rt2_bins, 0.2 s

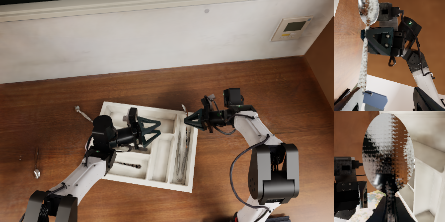R 390 -116 154, 17 92 -34, -18 -31 -93, 8. L 347 -1 213, 19 -97 -12, 24 -7 97, 51. Camera 59 -16 917, 45 -3 -89, -10 -99 -2

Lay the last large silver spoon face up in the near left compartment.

0 127 148 133 141 138 131 255 129 120 129 117 124 120 116
